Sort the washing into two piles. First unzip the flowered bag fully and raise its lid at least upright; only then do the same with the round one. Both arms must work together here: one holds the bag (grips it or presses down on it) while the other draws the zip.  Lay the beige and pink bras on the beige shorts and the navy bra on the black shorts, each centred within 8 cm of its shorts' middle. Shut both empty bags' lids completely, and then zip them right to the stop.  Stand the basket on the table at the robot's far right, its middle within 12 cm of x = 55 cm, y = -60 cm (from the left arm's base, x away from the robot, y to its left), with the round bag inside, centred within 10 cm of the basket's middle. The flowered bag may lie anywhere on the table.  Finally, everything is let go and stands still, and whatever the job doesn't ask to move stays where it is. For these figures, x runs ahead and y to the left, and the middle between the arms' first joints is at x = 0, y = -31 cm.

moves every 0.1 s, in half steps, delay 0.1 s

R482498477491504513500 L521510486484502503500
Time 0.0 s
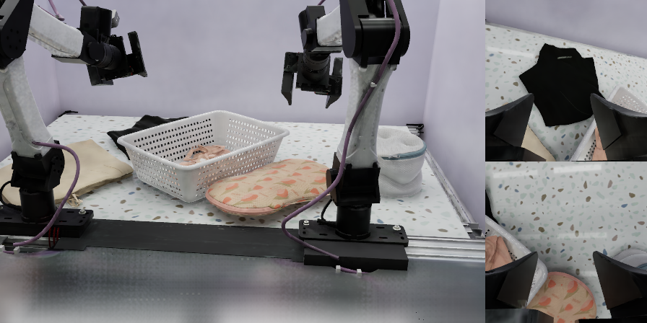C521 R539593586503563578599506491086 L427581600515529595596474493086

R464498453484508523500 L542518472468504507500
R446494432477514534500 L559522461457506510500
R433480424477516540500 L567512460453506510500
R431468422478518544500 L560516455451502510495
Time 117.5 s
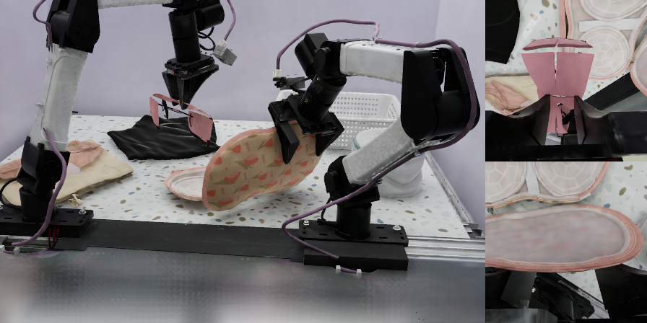C521 R528606527469582547584501554082 L464590560512599510562500421033

L407504494498498498500
L407500494
L419504491500500498500
L419510489
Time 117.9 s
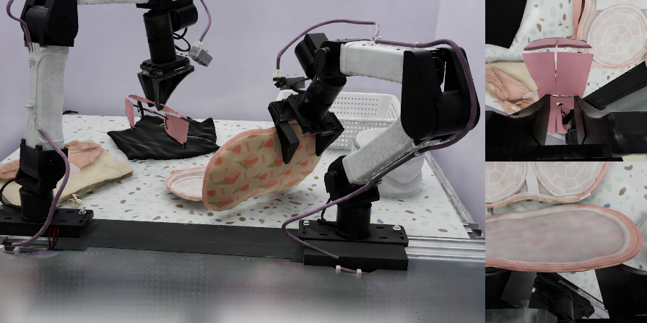C521 R528606527469582547584501554082 L450590559512599510564500424033

L419514487498502498500
L425516486
L420516485498502498500
L422514485
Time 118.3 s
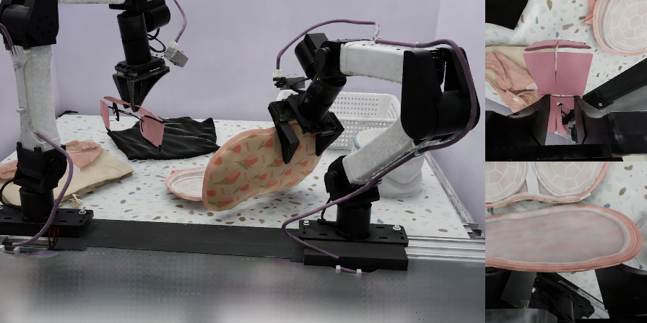C521 R528606527469582547584501554082 L436590557512599510566500425033

L426518484
L424522481496504500500
L424528479
L438528481496504498500
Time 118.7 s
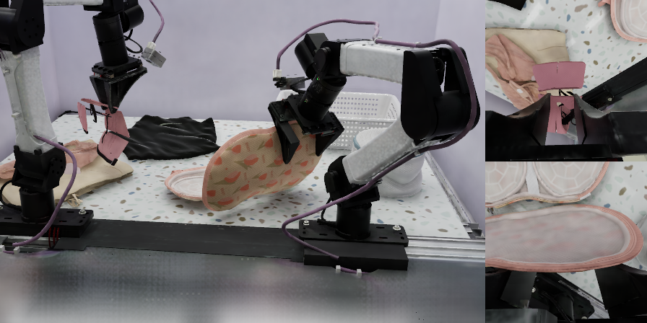C521 R528606527469582547584501554082 L426591556512599511567500426033

L448540480496506498500
L460550481498506498500
L464566477496506498500
L464570479496506498500
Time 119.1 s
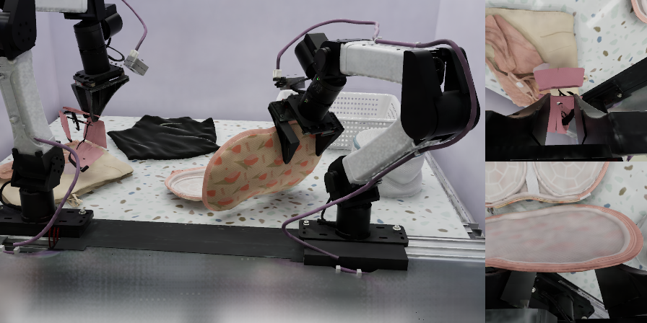C521 R528606527469582547584501554082 L415596552511599510568500427033

L469570485498506496500
L471570486500506496500
L471570486500506496500
L471568484502506496500
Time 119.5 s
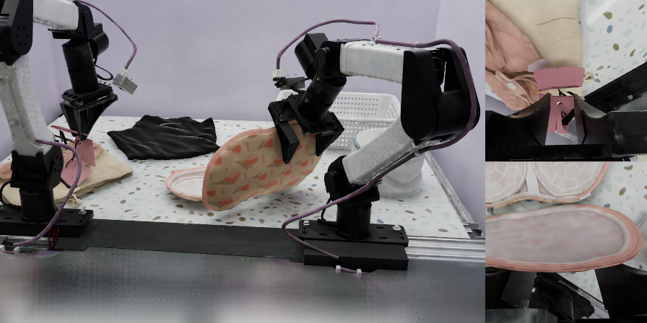C521 R528606527469582547584501554082 L409606548511599509568499427033

L471568484500506496500
L471570484500506496500
L471570484500506496500
L468574483500506498500
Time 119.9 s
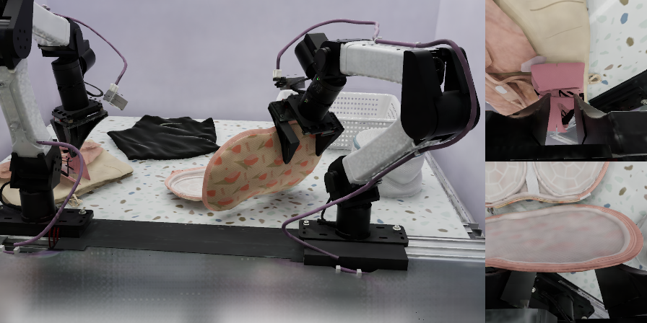C521 R528606527469582547584501554082 L404614545512599510568499427033

L477564490498506498500
L492548499498506498500
L503522506500506496524
L504516502500504496524
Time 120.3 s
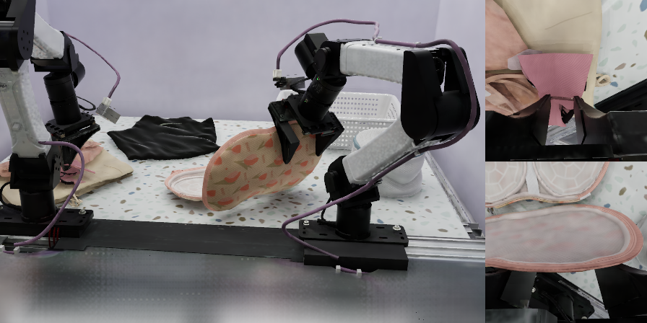C521 R528606527469582547584501554082 L400621544511599511567500426035

L503516494496504496518
L505516488494502497500
L503516486492502497500
L503512490494500497500
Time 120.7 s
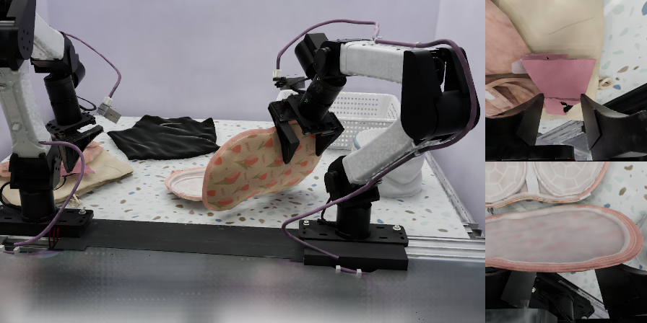C521 R528606527469582547584501554082 L400622545512599511566500425055

L501506494
hold
hold
L500472498
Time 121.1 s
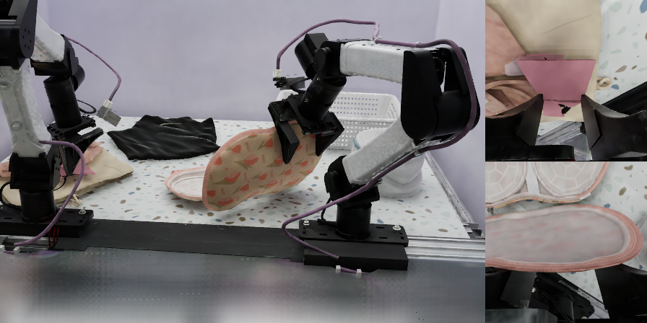C521 R528606527469582547584501554082 L400623544513599509566498425055

L500446498
L500420498
L499398506
L498394502
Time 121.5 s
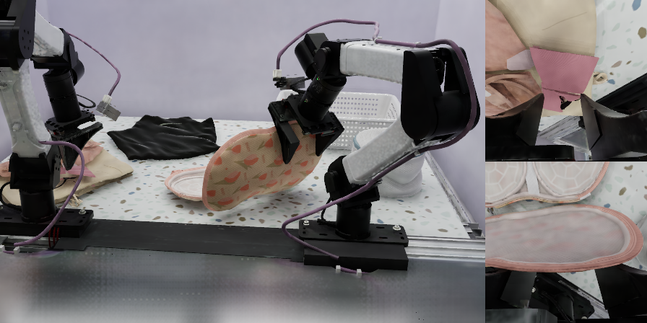C521 R528606527469582547584501554082 L400620543514599508566497425055

L499398492
L499428486
L499454486
L499476486
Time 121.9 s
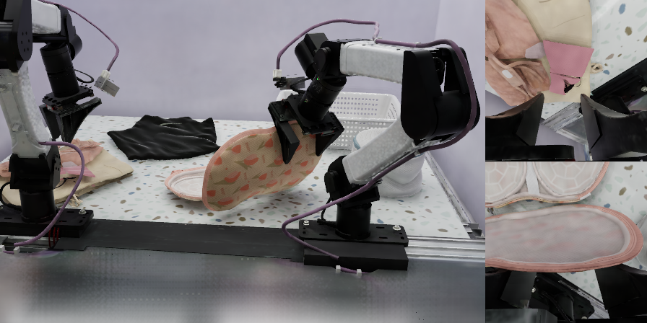C521 R528606527469582547584501554082 L400606545514598510566499425055

L499480492
L500480498
L500480502
L500482504
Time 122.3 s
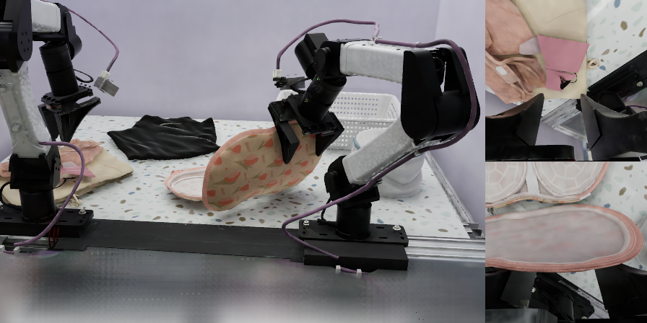C521 R528606527469582547584501554082 L400605543514599507566496425055

L500488504
L500494502
hold
hold
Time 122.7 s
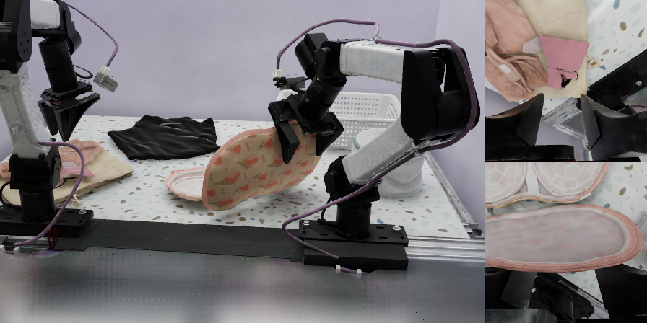C521 R528606527469582547584501554082 L400603544514599509566498425055

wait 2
L523494484504500496500
L545486468507502491500
L568480452511502487500
L556490453505500488500
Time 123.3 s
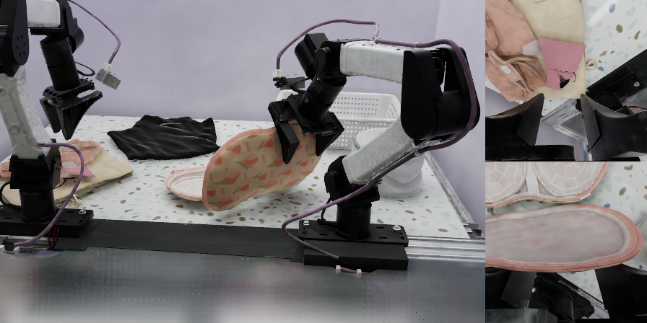C521 R528606527469582547584501554082 L402602543514598512566499425055

L555500445501496486500
L557510441495494486500
L571508434499496484500
L556508447497496486500
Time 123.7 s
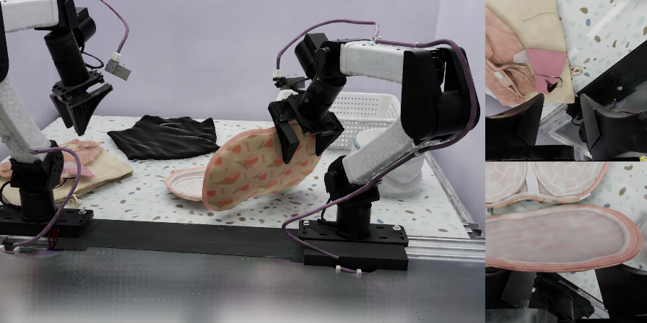C521 R528606527469582547584501554082 L411597538521596520563502423055

L552504449499492486500
L554506451497490488500
L567506442499492488500
L549510460499490492500
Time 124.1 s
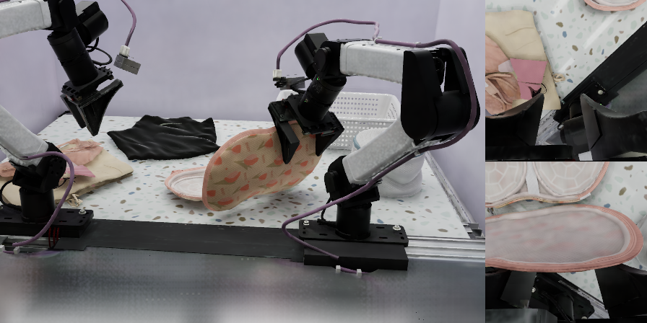C521 R528606527469582547584501554082 L423593528531592523559500419055

L545506468503484492500
L552504473507480489500
L569498464511486487500
L554500479509486487500
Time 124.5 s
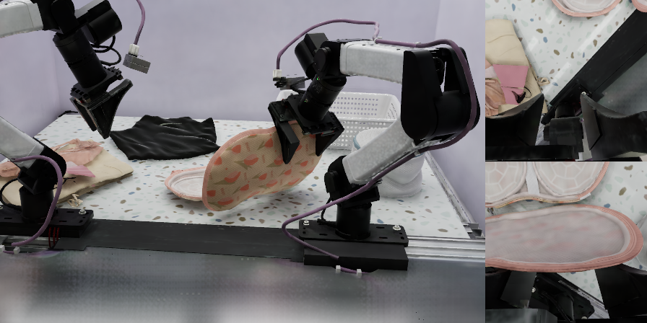C521 R528606527469582547584501554082 L431592519537590523556497418055

L555498487511478487500
L563494486515476485500
L580488471517484482500
L569490484515484483500
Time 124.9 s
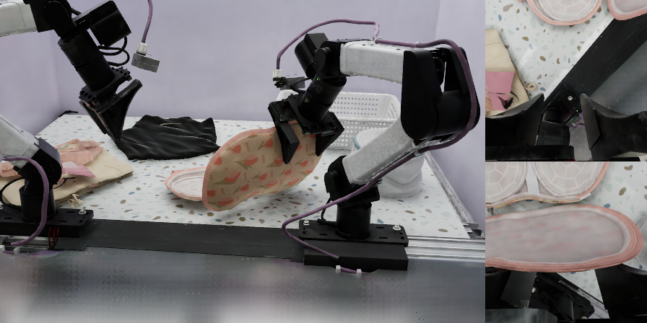C521 R528606527469582547584501554082 L438591512541588524555497417055

L572482492516478481500
L579474489518480474500
L592466474520486472500
L577474483516486475500
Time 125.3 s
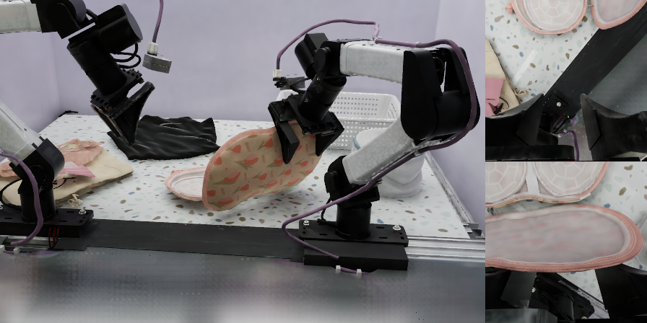C521 R528606527469582547584501554082 L445590507543586529556499417055

L577472485516484475500
L581470481516484473500
L592464468517488470500
L578468477514490473500
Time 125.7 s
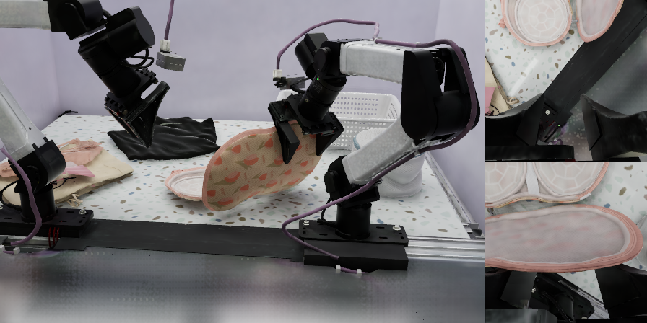C521 R528606527469582547584501554082 L455588500549581533556501417055

L579472481516488471500
L583478481517490470500
L594470470519492466500
L603484485521494464500
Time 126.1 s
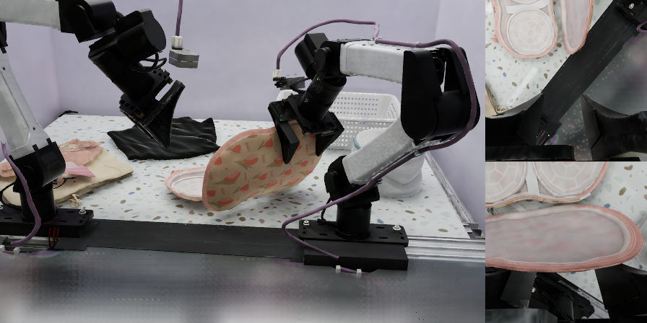C521 R528606527469582547584501554082 L463586496553576537556502417055

L601498505521492464500
L590504518521492464500
L564510521520494472500
L550518526518496480500
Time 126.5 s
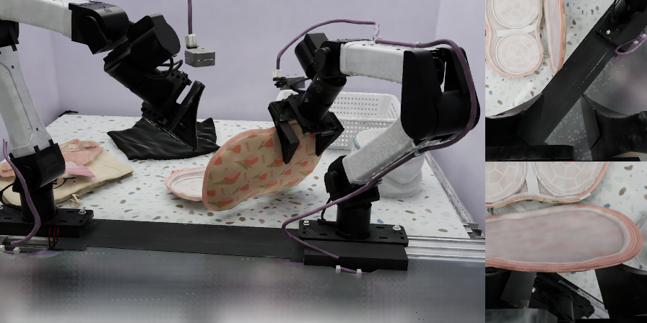C521 R528606527469582547584501554082 L477586492563566541556499417055

L543518530517496482500
L539520535517496484500
L533520531517496486500
L529518528515496489500
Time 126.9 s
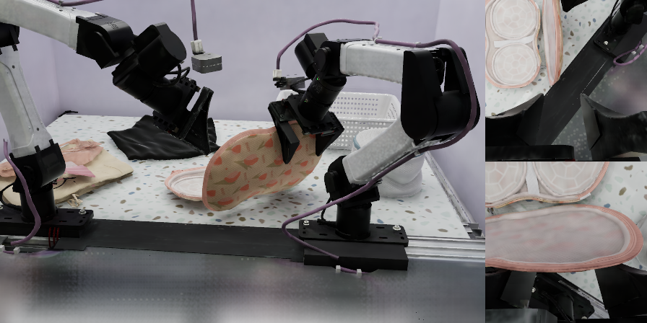C521 R528606527469582547584501554082 L482588494567560543555498417055

L526516526515496489500
L524518526515496491500
L520520526515496491500
L518518525513494493500
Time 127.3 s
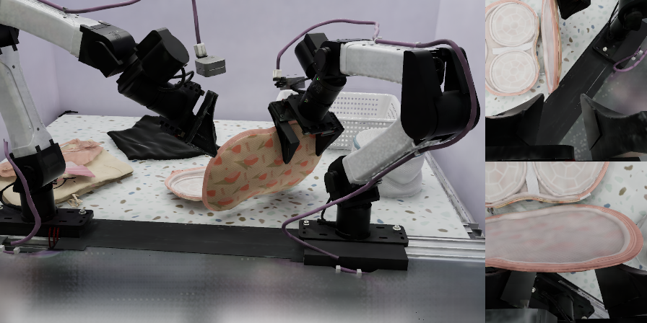C521 R528606527469582547584501554082 L485590495570557544554498416055

L514514523511494493500
L510510519512494495500
L506510520510494495500
L504512520510494497500
